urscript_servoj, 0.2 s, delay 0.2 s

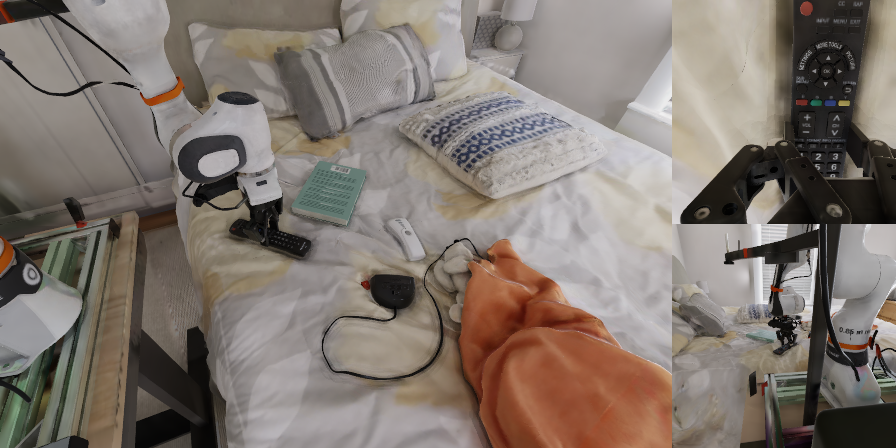R joints 19 29 -2 -143 1 172 57, 428 119 25, 0 -2 -100, 66 75 -2, 48. Camera 398 -432 590, 25 66 -71, 93 -36 -1
servoj([0.3230, 0.5029, -0.0400, -2.5035, 0.0173, 2.9968, 0.9972])
rq_move(119)

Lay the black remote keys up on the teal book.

servoj([0.2759, 0.3819, 0.0383, -2.3779, -0.0336, 2.7389, 0.6502])
rq_move(234)
